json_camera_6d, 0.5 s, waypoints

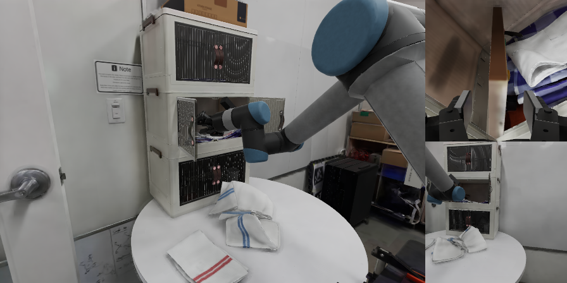R -57 -57 843, -74 12 66, 61 54 58, 45. Camera 538, 1 -97 -23
{"arm": {"position": [-0.057, -0.057, 0.843], "rotation": [0.286, -0.834, 0.472, 0.612, 0.538, 0.580], "gripper": 0.045}}

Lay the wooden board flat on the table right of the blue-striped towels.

{"arm": {"position": [-0.095, -0.049, 0.878], "rotation": [0.286, -0.830, 0.479, 0.612, 0.543, 0.575], "gripper": 0.045}}
